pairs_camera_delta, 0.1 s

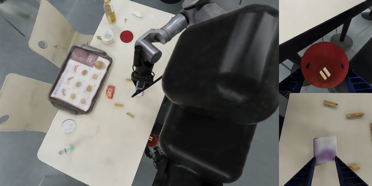R 4 -36 885, -11 61 79, -98 -22 3, 47. L 76 308 976, -38 -67 64, 89 -44 7, 78. Camera 928, 0 -16 -99

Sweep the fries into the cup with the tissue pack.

R: position x=-4 y=-19 z=+4 rotation rx=-0.2 ry=+0.3 rz=+1.9 grip=-11 | L: position x=+0 y=+0 z=+0 grip=-2
